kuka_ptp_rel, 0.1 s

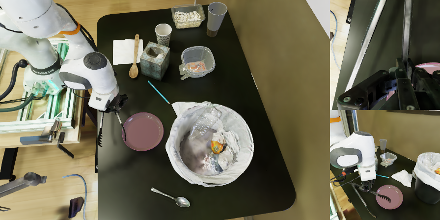R joints -55 10 13 -165 -30 175 56, 275 -187 81, 0 0 -100, 93 37 0, 9. Camera 464 -661 994, 2 45 -89, 100 -6 0

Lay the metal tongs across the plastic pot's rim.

GRIP(0.1)
